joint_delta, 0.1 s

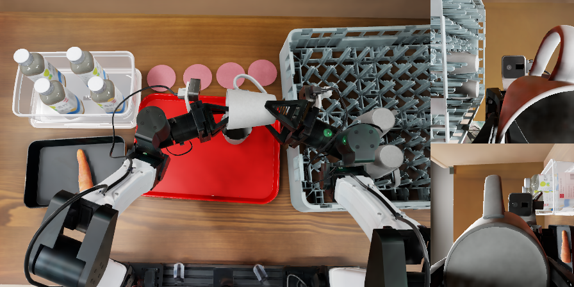R joints 1 95 38 65 -64 98, 366 -89 250, 40 91 6, -2 7 -100, 66. L joints -17 104 45 55 52 -87, 375 -18 217, 33 -94 -3, 3 -2 100, 7. Camera 145 5 880, 23 2 -97, 2 -100 -2

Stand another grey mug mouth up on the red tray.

R500500500500500500460 L501502497505506501493
